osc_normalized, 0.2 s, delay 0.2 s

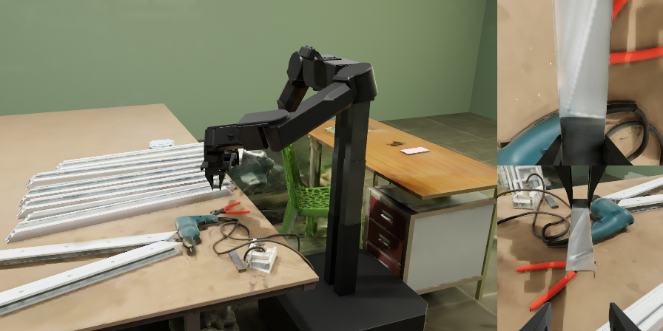R 390 -128 117, 42 88 -21, 90 -43 0, 40. L 479 62 122, -2 -3 -100, -90 43 0, 25. Camera 947 1683 820, -32 -88 -34, -94 34 0

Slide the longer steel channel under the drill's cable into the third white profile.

[0.035, 0.096, -0.032, 0.025, -0.002, 0.013, 0.19, 0.000, 0.000, 0.000, 0.000, 0.000, 0.000, 1.00]
